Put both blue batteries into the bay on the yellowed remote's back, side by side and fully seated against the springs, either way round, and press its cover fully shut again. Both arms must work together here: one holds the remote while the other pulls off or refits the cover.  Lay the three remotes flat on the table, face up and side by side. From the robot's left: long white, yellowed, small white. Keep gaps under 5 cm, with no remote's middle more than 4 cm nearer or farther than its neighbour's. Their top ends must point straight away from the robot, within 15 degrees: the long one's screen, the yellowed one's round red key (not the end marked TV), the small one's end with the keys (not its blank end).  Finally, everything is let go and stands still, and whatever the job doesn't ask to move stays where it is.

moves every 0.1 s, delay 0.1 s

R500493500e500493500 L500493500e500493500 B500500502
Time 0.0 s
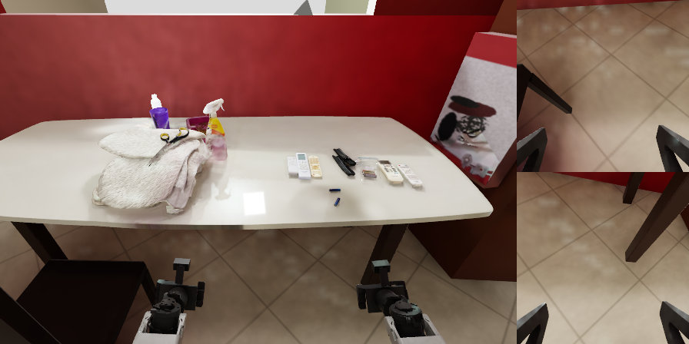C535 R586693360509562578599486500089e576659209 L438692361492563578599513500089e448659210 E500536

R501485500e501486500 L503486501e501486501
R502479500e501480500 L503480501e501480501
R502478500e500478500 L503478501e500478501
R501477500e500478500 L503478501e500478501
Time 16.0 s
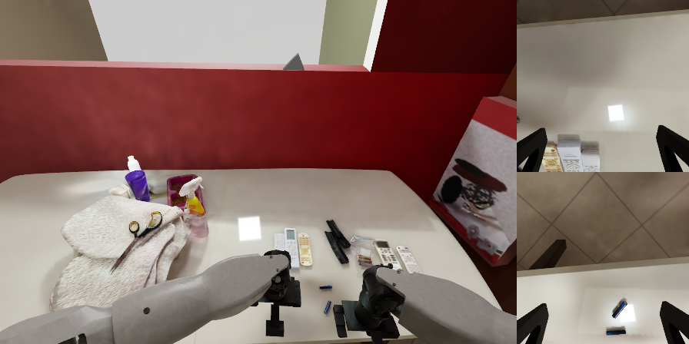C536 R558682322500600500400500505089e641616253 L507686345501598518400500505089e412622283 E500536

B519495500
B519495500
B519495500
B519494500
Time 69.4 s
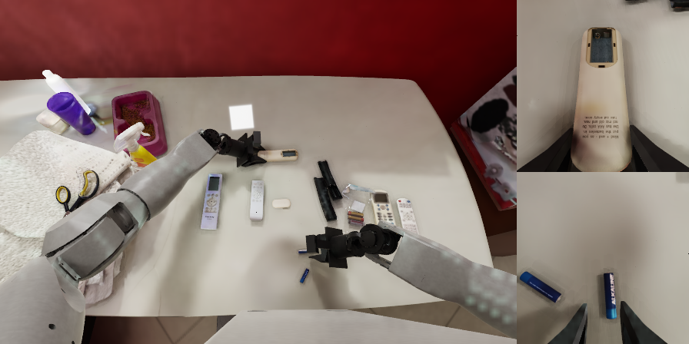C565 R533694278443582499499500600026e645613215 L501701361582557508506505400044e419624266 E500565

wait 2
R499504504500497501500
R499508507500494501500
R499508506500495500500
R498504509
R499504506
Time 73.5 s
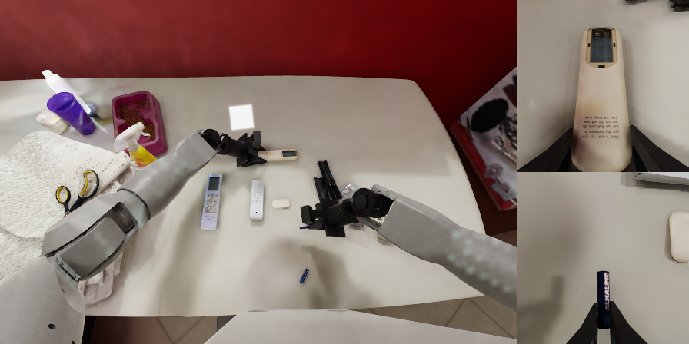C565 R533689297450587497494500600009e640617230 L501701361582557508506505400044e419624266 E500565

R490491535501499498492
R489490537501500498492
R489489538501499499492
R489490537501499499492
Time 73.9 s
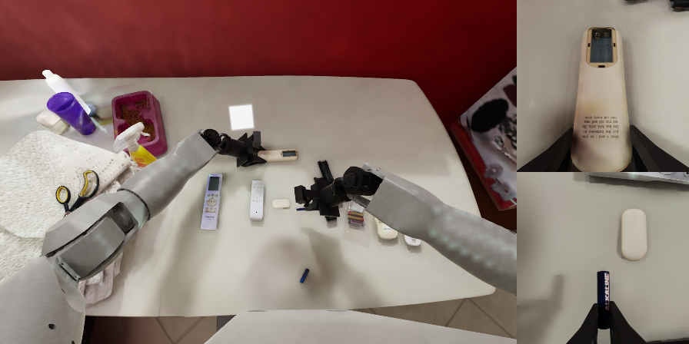C565 R532689311456590498494499600009e634619239 L501701361582557508506505400044e419624266 E500565

R490491536501499499492
R489490536501499499492
R489490537501499498492
R489490536502499498492
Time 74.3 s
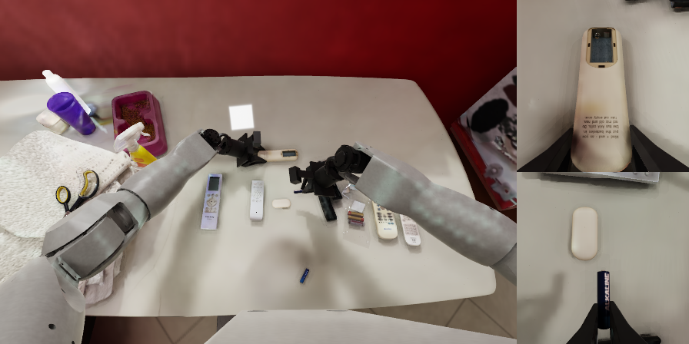C565 R531688325461592499494499600009e627620250 L501701361582557508506505400044e419624266 E500565

R488489537502499499492e478502525
R489490537501499498492e477501525
R488492534500499499492
R487489536501499499492
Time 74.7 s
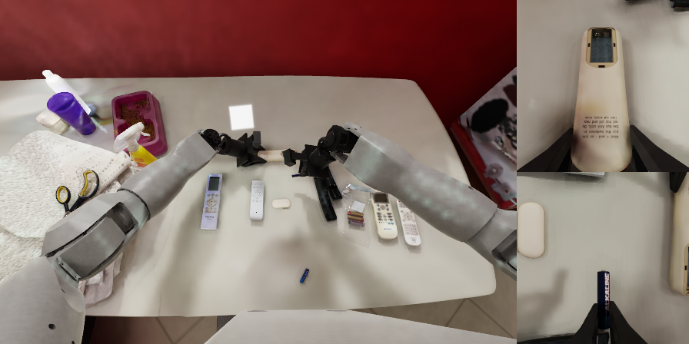C565 R530688340467594500495498600009e619620259 L501701361582557508506505400044e419624266 E500565

R489490537502498498492
R489491535501498498492
R489491521
R489494517501498501492
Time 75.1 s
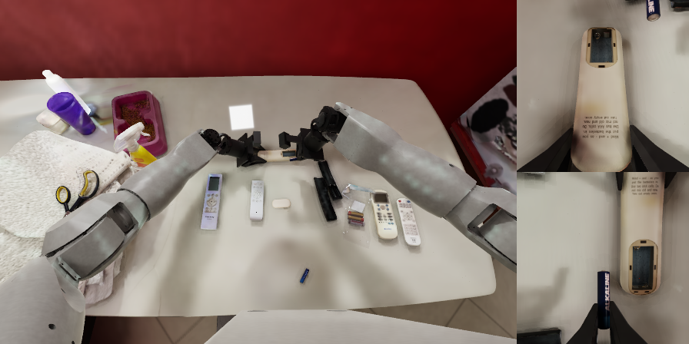C565 R528687354472596502496497600009e611619269 L501701361582557508506505400044e419624266 E500565

R491499516501498501492
R493502516500499500492
R491500510
R490499505
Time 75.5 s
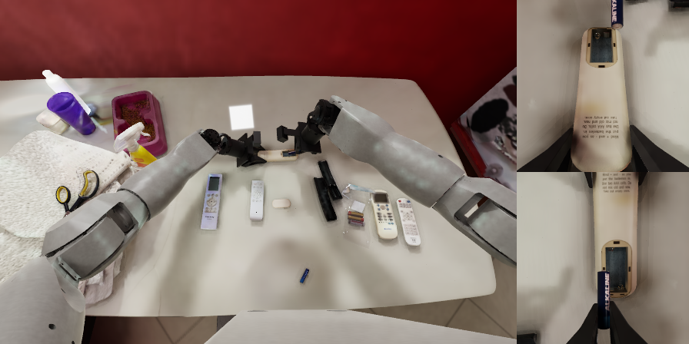C565 R528689360474596502496497600009e607618273 L501701361582557508506505400044e419624266 E500565

R492501500
R494503498
R494502497
R494502498
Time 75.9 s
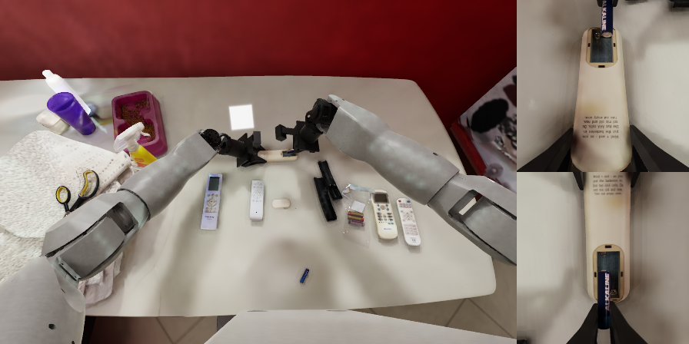C565 R527690361474596503496496600009e605618274 L501701361582557508506505400044e419624266 E500565

R493503498
R493504497
R493503496
R493500496
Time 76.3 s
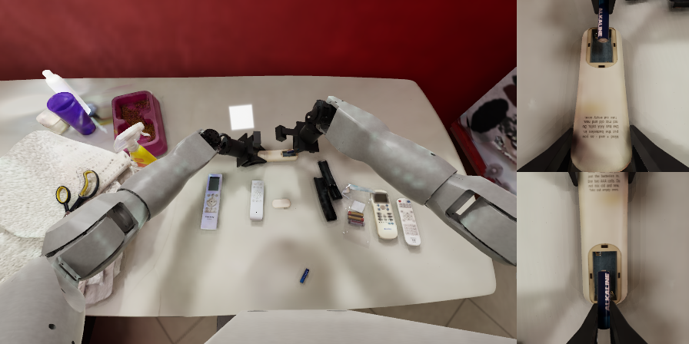C565 R527692362474596503496496600009e604619274 L501701361582557508506505400044e419624266 E500565

R493498497
R493497497
R493497497
R492496497
R493497497
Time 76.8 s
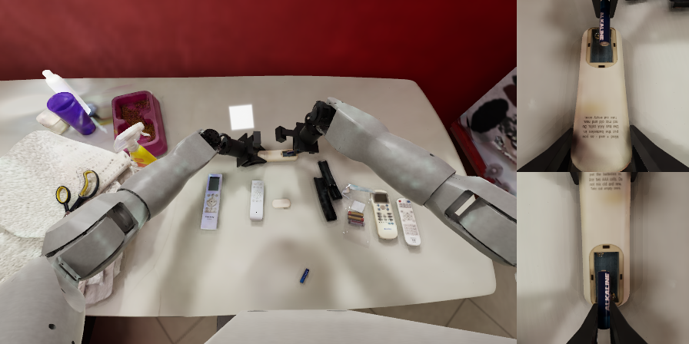C565 R527693362474596503496496600009e604619274 L501701361582557508506505400044e419624266 E500565

R495498497
R497499498
R498498499
R498498500
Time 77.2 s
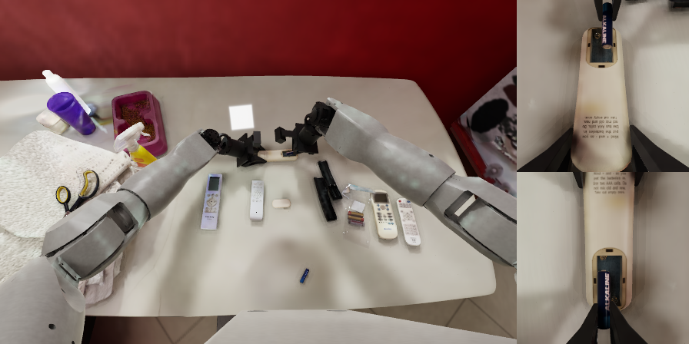C565 R527693361473596502495496600009e603619274 L501701361582557508506505400044e419624266 E500565

R499498500
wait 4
R499502500
R498505500
R498504500
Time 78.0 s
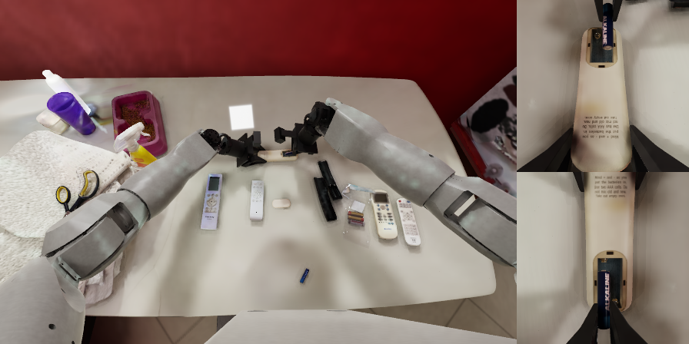C565 R526693361472596502494496600009e603619274 L501701361582557508506505400044e419624266 E500565

R499505500
R501506500
R501508500
R500508499
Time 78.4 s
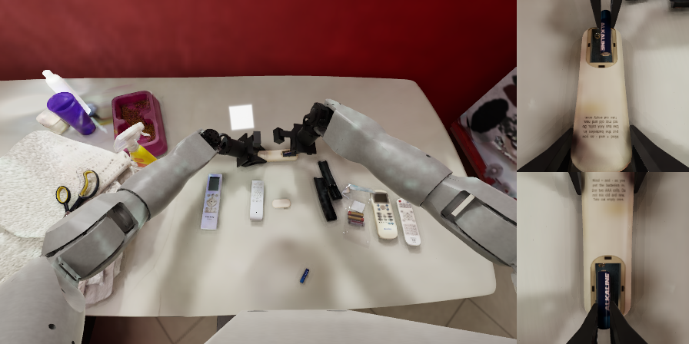C565 R525694362472596503494496600009e602620274 L501701361582557508506505400044e419624266 E500565

R500505499
R500503498
hold
hold
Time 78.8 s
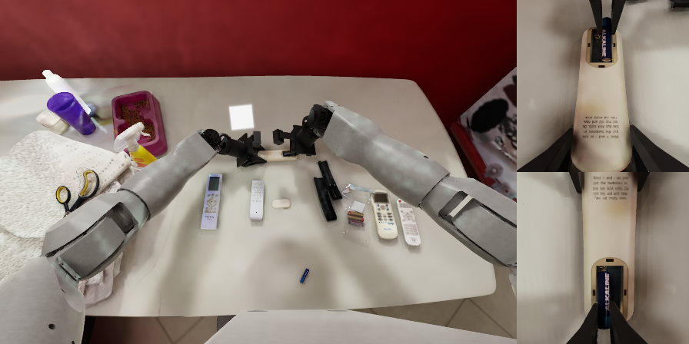C565 R525696361472596502494496600009e601620274 L501701361582557508506505400044e419624266 E500565

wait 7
L499502499
hold
R500499500500500499514
R500499500500500499507
hold
R500498502
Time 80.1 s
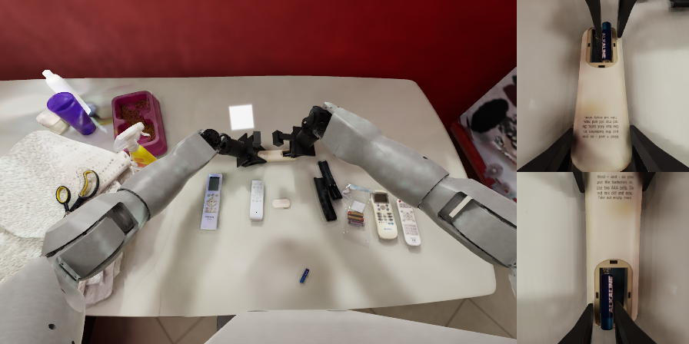C565 R525697361472596502494496600016e601620274 L501701361582557508506505400044e419624266 E500565

R501498502
R501498501
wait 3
R502491502
R503483504
R505484503496500504492
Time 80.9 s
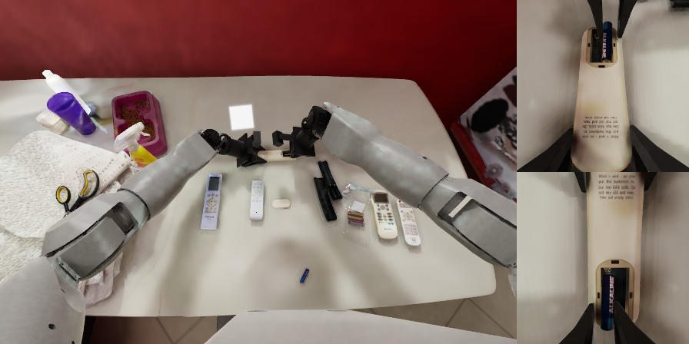C565 R525696360473596501494497600016e601620274 L501701361582557508506505400044e419624266 E500565

R506486504494500508492
R505489504492501510500
R505493501490501510500
R505495501489501511500
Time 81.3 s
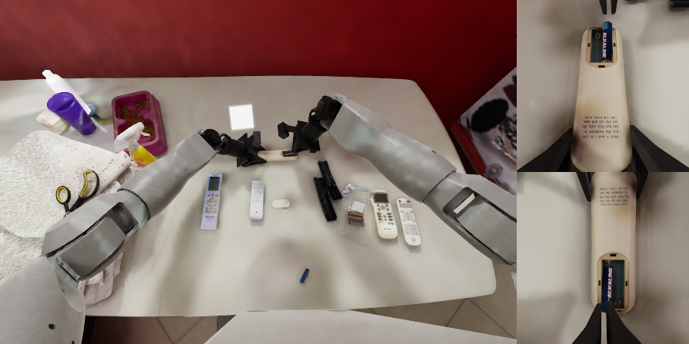C565 R526691361464593494494504600004e602619275 L501701361582557508506505400044e419624266 E500565

R505494502489501512500
R502498502494501507500
R500503501
R499505499
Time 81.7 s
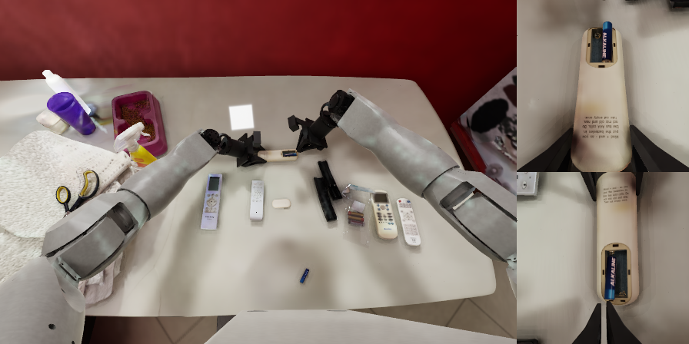C565 R529690361452586482495518598004e601619276 L501701361582557508506505400044e419624266 E500565

R497505498
R498505499
R499505500
R500506500
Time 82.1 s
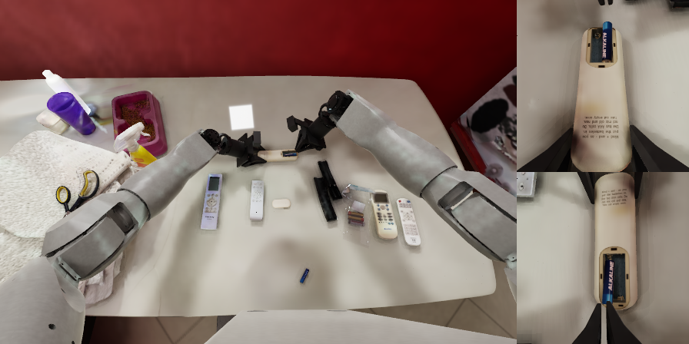C565 R528691362451586482494517598004e600619276 L501701361582557508506505400044e419624266 E500565

R499504500
hold
hold
hold
